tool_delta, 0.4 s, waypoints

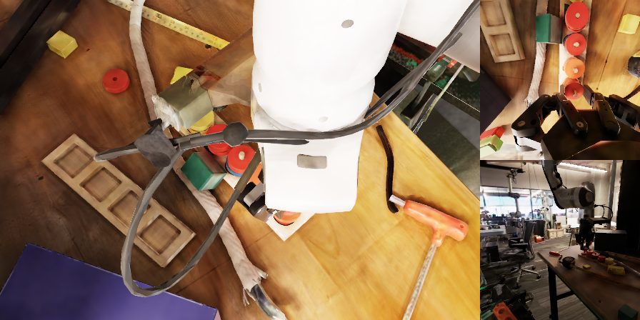R 58 483 201, 1 100 0, 74 -1 67, 36. Camera 537, 1 89 45, 100 -1 0

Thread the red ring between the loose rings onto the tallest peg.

R501500513501500500464
